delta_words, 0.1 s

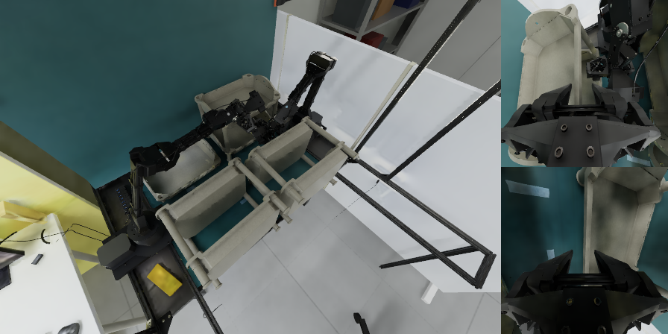R 38 777 716, -46 87 20, -57 -46 68, 47. L -8 607 697, 31 66 68, 54 47 -70, 48. Camera 867, 0 83 56, 100 0 0

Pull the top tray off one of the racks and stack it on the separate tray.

R up 2 away 3 tipleft 1 close 1 L left 2 up 18 away 2 tipaway 1 tipright 2 close 1
